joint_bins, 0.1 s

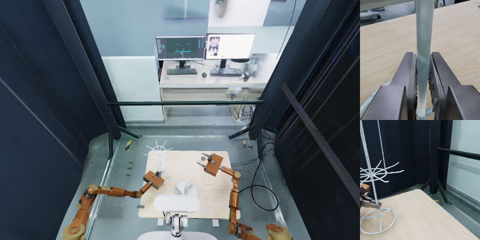R joints 160 -93 -51 -67 72 78 -89, 611 -159 298, 47 88 -1, 88 -47 -3, 84. L joints -1 56 21 -72 55 46 -142, 599 169 83, 80 -50 -33, -53 -85 -1, 6. Camera -45 -28 1450, 68 3 -73, 2 -100 -2

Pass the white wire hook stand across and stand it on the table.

127 130 125 128 130 126 129 255 128 128 128 128 128 128 128 0
